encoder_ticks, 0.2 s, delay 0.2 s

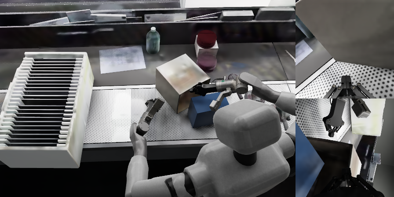R joints 37 58 -51 -101 -29 -22 20, 484 -86 210, 46 77 -43, 22 37 90, 0. L joints -22 25 39 -72 -7 -3 -17, 581 70 65, 73 -62 -28, -68 -63 -38, 0. Camera -171 402 1333, 51 -19 -84, -35 -94 0
2465,2709,1469,901,1723,1795,2276,0,1797,2337,2488,1226,1967,2010,1853,0

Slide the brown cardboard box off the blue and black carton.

2491,2669,1463,942,1717,1788,2293,0,1797,2337,2488,1226,1967,2010,1853,0
